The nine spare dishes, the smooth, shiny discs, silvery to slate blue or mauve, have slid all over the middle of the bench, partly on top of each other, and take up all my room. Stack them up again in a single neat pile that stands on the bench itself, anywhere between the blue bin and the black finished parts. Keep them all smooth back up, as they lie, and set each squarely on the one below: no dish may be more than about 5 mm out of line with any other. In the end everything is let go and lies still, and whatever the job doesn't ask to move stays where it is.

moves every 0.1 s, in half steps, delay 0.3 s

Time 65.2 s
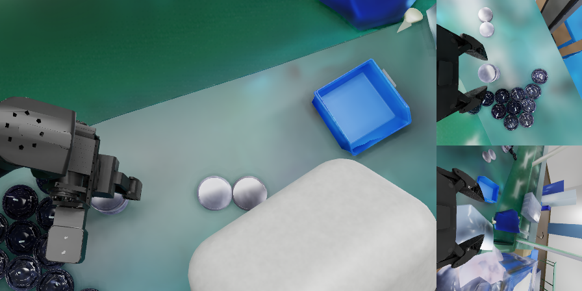C580 R611720318449560562577499564092e610700204 L455756271498600490401499511075e405643237

L501476502
L502488503
L501496502
hold
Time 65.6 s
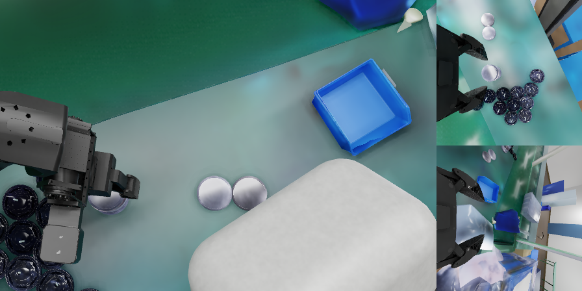C580 R611720318449560562577499564092e610700204 L455750271498600490401499511075e404640236

hold
L505500504e501502502
L518504510502494499500e503506505
L539510516504486495500e506512510
L557516518502482492500e510520515
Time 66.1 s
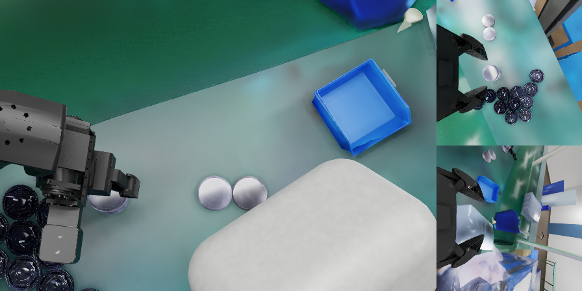C580 R611720318449560562577499564092e610700204 L455749271498600491401499511075e404640236

L569522518501476490500e514528522
L576526522501470490500e515534524
L581526519499466491500e518540524
L585528514496464491500e521544525
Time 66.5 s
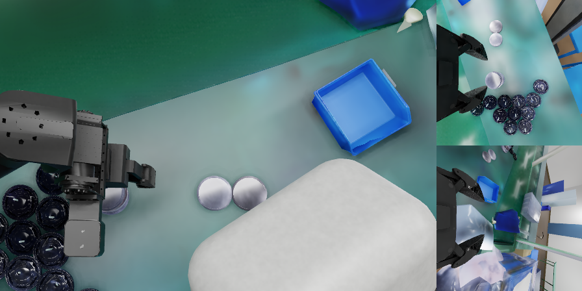C580 R611720318449560562577499564092e610700204 L463751275503600493400503499075e406642238

L582530509495462492500e522548524
L578530502491460494500e526550521
L574530493490462495500e526550519
L565528487488462496500e527550516
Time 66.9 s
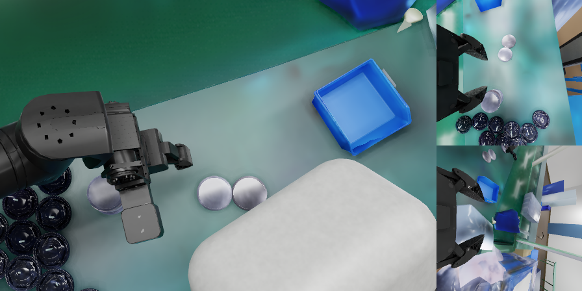C580 R611720318449560562577499564092e610700204 L478757280511599494404509473075e409650242

L557528478484464498500e526548512
L550526475484468501500e525546510
L544522472486472500500e524540508
L535518473487476499500e519532504
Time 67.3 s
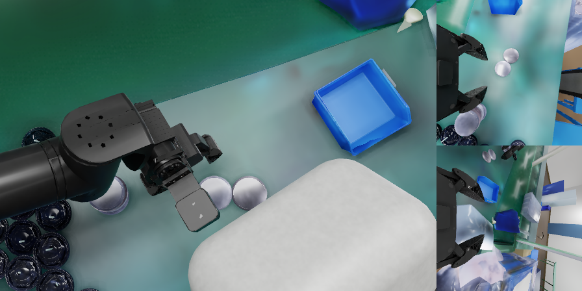C580 R611720318449560562577499564092e610700204 L491763279515598491417508445075e414660246

L524512478491482501500e514524503
L517506486494492502500e511516502
L512502492e506508501
L504502500
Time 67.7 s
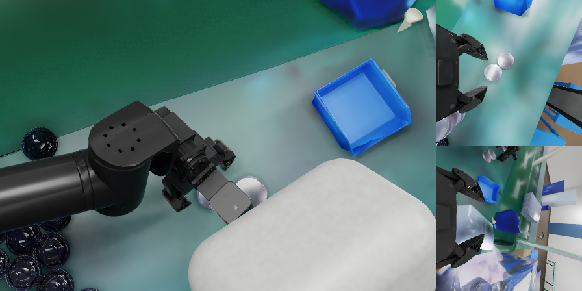C580 R611720318449560562577499564092e610700204 L498767274517597485429501429075e418666247

hold
hold
hold
hold
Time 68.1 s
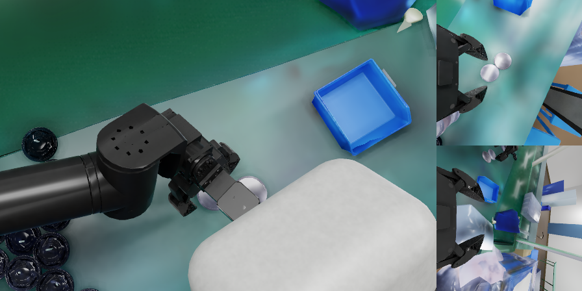C580 R611720318449560562577499564092e610700204 L500767273517597483430500428075e419668248

hold
L503512498
L504522495
L505526492
L503520493
L502514496
L501512497
L501508497500500500473
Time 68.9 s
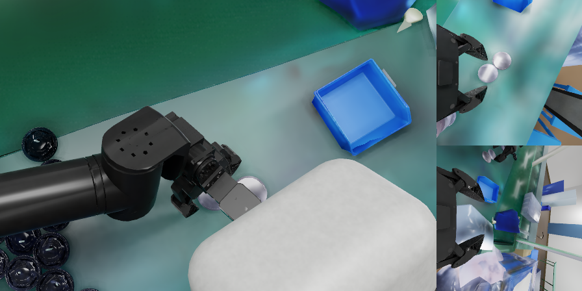C580 R611720318449560562577499564092e610700204 L501771273517597483431500428075e420670248

L501506497500500500473
L499502498500500500478
L499502498500500500491
L497490499500500500491
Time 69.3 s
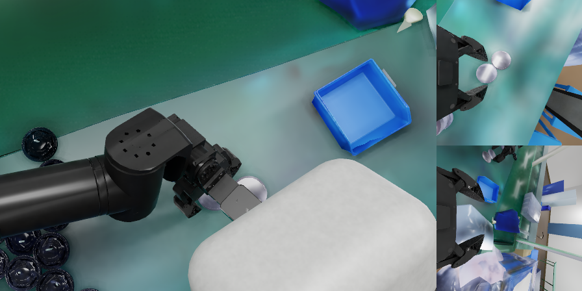C580 R611720318449560562577499564092e610700204 L501772272517597483431500428065e421671248

L496478500500500500491
L495468503
L497466507
L499468506
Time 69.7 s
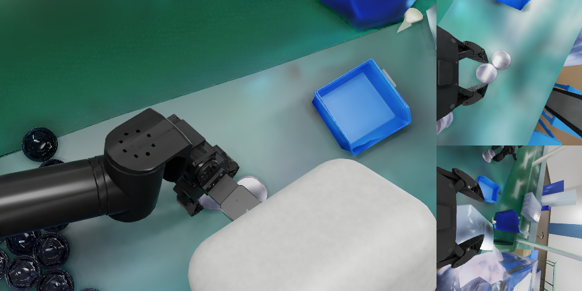C580 R611720318449560562577499564092e610700204 L501772272517597483431499428059e421671248

L499468506
L499478506
L499490503
L500496500
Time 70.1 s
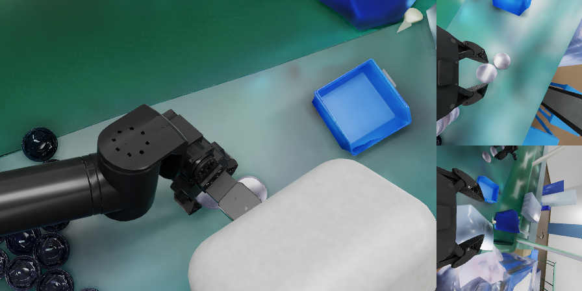C580 R611720318449560562577499564092e610700204 L500766272517597482431499428059e419668248

hold
hold
hold
hold
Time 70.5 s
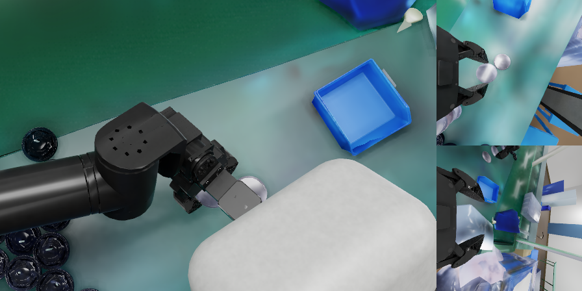C580 R611720318449560562577499564092e610700204 L500764273517597483431499428059e419667248

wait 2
L498498501e497498499
L494498506502506499490e497494499
L490496511506512498490e494486502
L482496516507516500490e491480501
L476494515507520500490e488476500
L469492518509524499490e487470499
L461490518509528499490e484464498
L454490513507532500490e484462498
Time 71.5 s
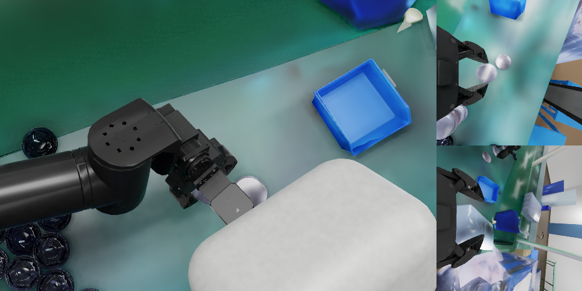C580 R611720318449560562577499564092e610700204 L499762275517597485424503435059e417664248

L447488510507534503490e486460497
L439486506505534504490e485458495
L436482501504534502490e484456494
L428482496502534503490e485458491
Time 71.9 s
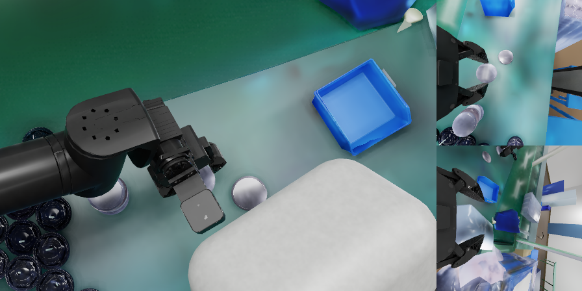C580 R611720318449560562577499564092e610700204 L492759277515598487411508454059e414657247

L422482490500534507490e486460490
L420480487498532508490e488462489
L421478484497528507490e488462489
L423478483494526506490e490466488
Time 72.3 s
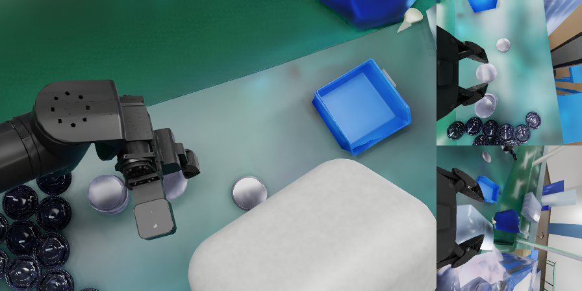C580 R611720318449560562577499564092e610700204 L480755276510598485402507479059e411649246

L426480481494522506490e491470489
L437482483494518506490e494474490
L444484484494516506490e495480492
L457488489496510505490e496486493
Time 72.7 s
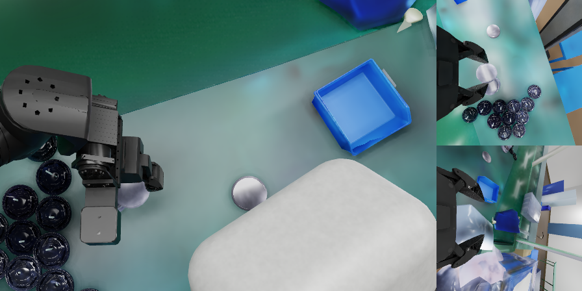C580 R611720318449560562577499564092e610700204 L465751272502598481400503501059e409642244

L474494493498504504490e497490495
L488498496e499496498
L494500499
L496502498
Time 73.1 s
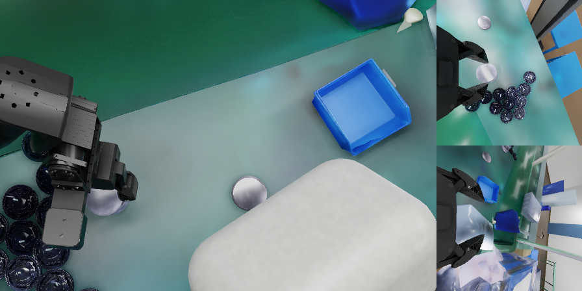C580 R611720318449560562577499564092e610700204 L456748269497597478401500510059e408638242

L496502498
hold
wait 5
L500512504
L501522509
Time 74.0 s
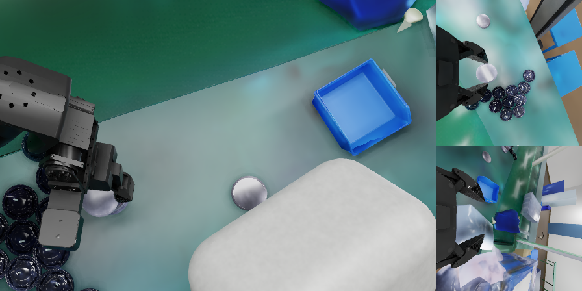C580 R611720318449560562577499564092e610700204 L455747268496597477401499511059e408638242

L504528509499500498490
L505528511
L505528511501500497490
L505520508
L505514504
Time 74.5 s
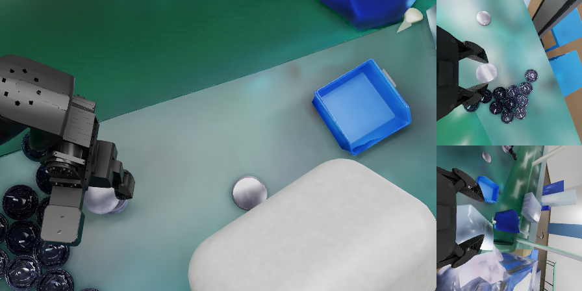C580 R611720318449560562577499564092e610700204 L454752270497597477401499510059e409640244

L504510502
L504508502500502500518
L504504502500500500518
L504488502500500500515
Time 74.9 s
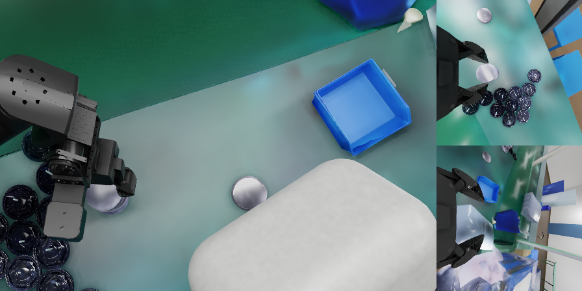C580 R611720318449560562577499564092e610700204 L455756271498597477401500510059e410642245

L503476501500500500506
L503468501
L503468501
L503468501
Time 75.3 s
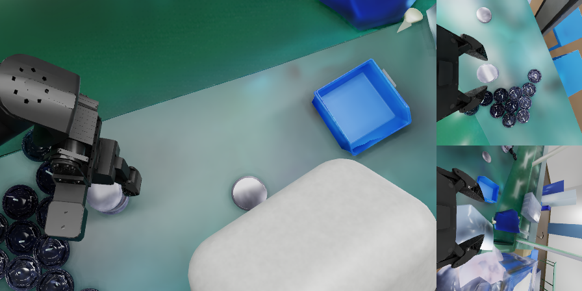C580 R611720318449560562577499564092e610700204 L455755271498597477401500510075e411642246

L503468501
L503468501
L501472502
L501484502
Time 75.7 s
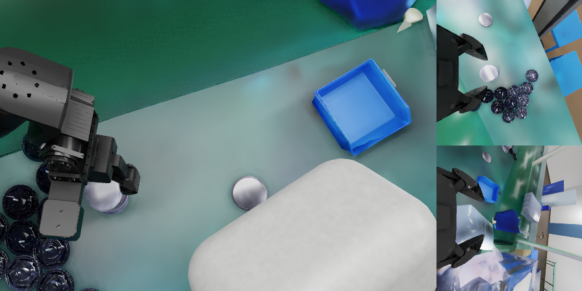C580 R611720318449560562577499564092e610700204 L455749271497597477401500510075e410639244

L503494501
L503498498
hold
hold
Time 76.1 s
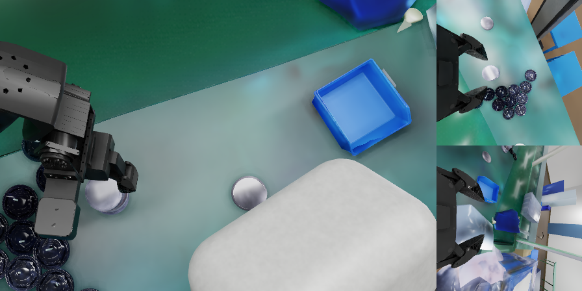C580 R611720318449560562577499564092e610700204 L454745272498597477401500510075e409636244

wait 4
L512506507e505506508
L539524520501498502500e522518531
L578548533502496503500e544538557
L620564532502496503500e568558575
L656574521500494500500e587574580
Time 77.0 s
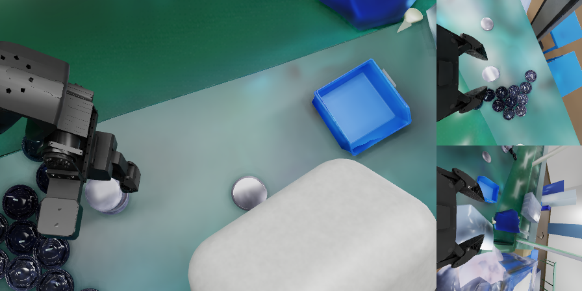C580 R611720318449560562577499564092e610700204 L457746273497597478401500510075e411638246

L681574505497492499500e603586574
L688566486496492498500e608590561
L683550470494492494500e604582543
L651532465494492494500e586566526
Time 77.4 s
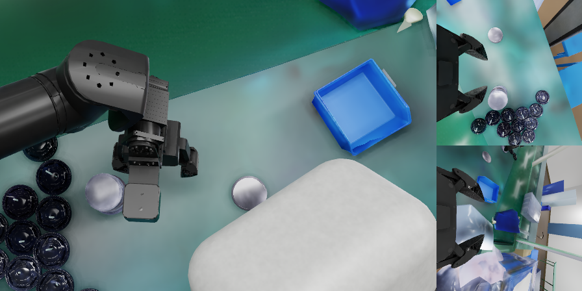C580 R611720318449560562577499564092e610700204 L481758279496598479400497504075e424648258

L595518474496496498500e555540512
L540508488e524518504
L509502499
hold
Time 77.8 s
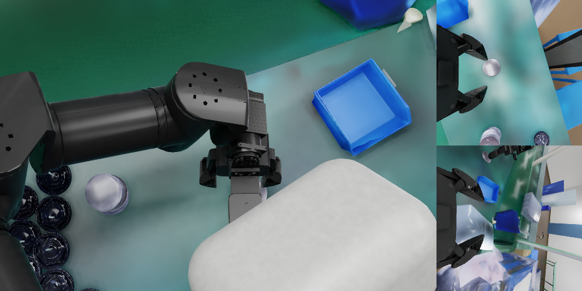C580 R611720318449560562577499564092e610700204 L513767274499597476400499499075e441662267

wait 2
L501514497
L501524494
L500530493
L500520493e497528488
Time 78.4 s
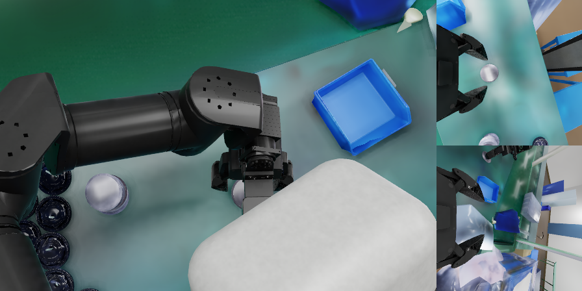C580 R611720318449560562577499564092e610700204 L516767273500597476400499498075e444665267

L498512494e493528485
L504508495
L502506499499498498473
L500504500500500500473
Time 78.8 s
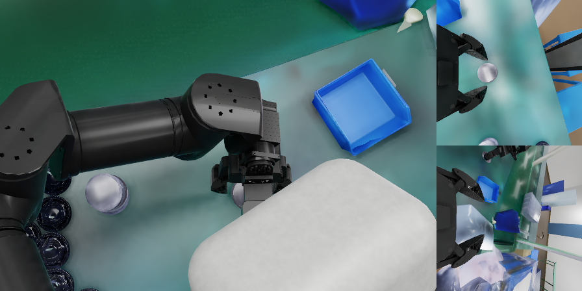C580 R611720318449560562577499564092e610700204 L516772272499597476400499499075e445668266

L500502500500500500478
L500502500500500500491e495516489
L499490503500500500491e491514489
L502478503499498498492
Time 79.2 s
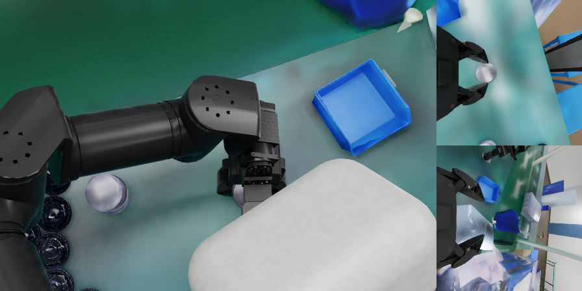C580 R611720318449560562577499564092e610700204 L516772272500597476400499498058e444670265

L502468503
L500468504
L500468507
L500468507
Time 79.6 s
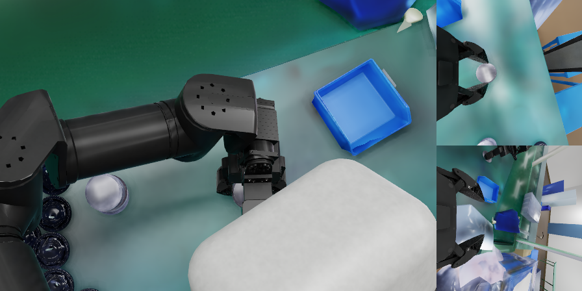C580 R611720318449560562577499564092e610700204 L516770272500597475400499497058e443671264

L502468506e490500495
L500476504e490506492
L503488501
hold
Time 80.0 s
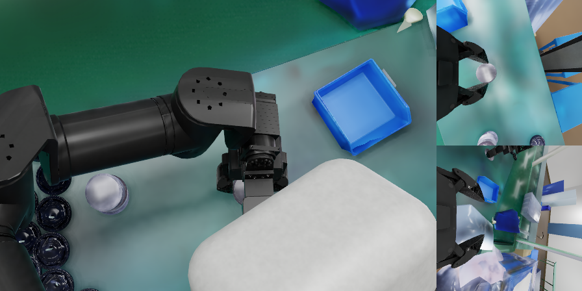C580 R611720318449560562577499564092e610700204 L516764273500597475400499497058e441669264

hold
hold
hold
L480500506503504501490e487490499
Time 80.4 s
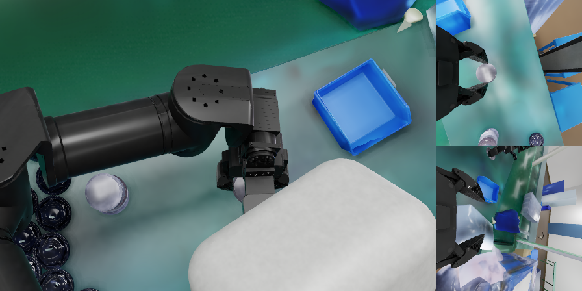C580 R611720318449560562577499564092e610700204 L516762274500597475400499497058e440669263

L424496518507508503490e457462492
L350486530509512506490e419424481
L298468526508512509490e395396463
L279448507504512507490e387382439
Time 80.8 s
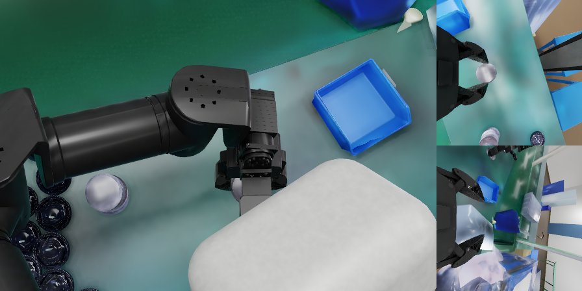C580 R611720318449560562577499564092e610700204 L513761274500597476400500500058e437667262

L293432478499508503490e394384421
L327428457496504498490e412400411
L377436449494502494490e435426418
L428460463e462458444
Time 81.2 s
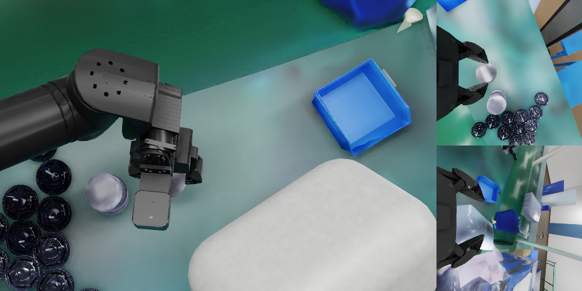C580 R611720318449560562577499564092e610700204 L476754276496598480400498510058e419649254

L471484485e484482475
L495496496
hold
hold
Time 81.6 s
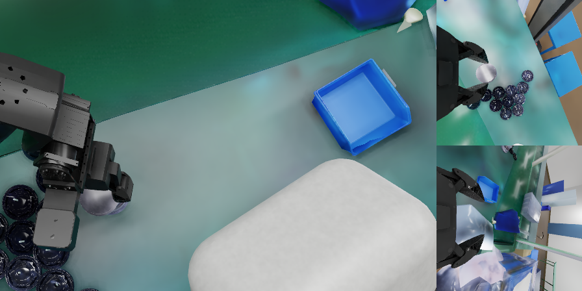C580 R611720318449560562577499564092e610700204 L455743268498597477401500511058e407636241

hold
L500510504
L501522509
L499530510
L500530512
L501526513
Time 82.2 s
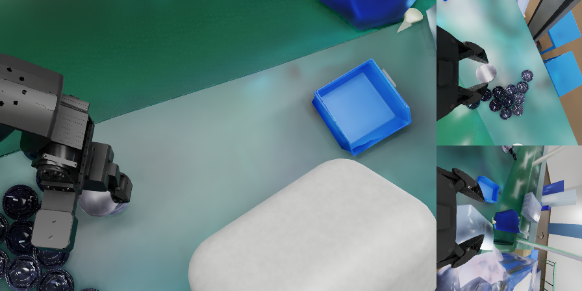C580 R611720318449560562577499564092e610700204 L455744268498597477401500511058e407636241

L501522513
L502522511
L501520509
L502516506
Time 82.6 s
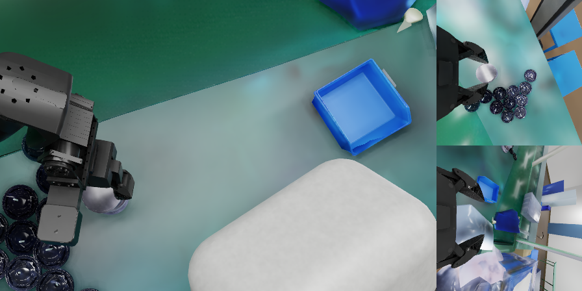C580 R611720318449560562577499564092e610700204 L455750270498597477401500511058e409639244

L500514504
L499508503502498499519
L499504503502498499519
L499488503500500500515
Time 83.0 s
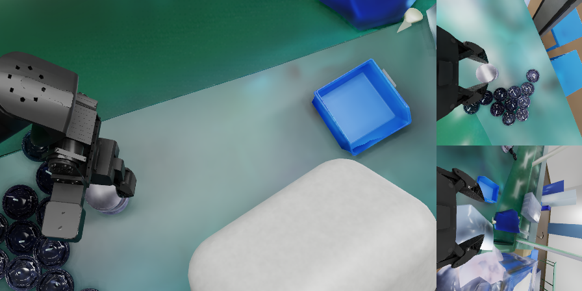C580 R611720318449560562577499564092e610700204 L455753271498597477401500511058e410641245

L501476502500500500506
L500470504
L499470503
L499472503
